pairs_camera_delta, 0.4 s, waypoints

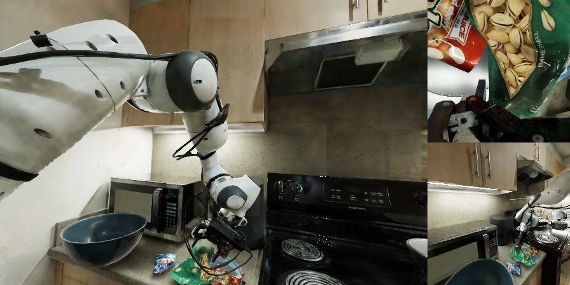R -43 426 658, -54 83 9, -83 -55 7, 89. Camera 424, 3 -100 7

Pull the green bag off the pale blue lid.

position x=-3 y=+13 z=+4 rotation rx=+1.1 ry=+0.0 rz=-0.9 grip=-40
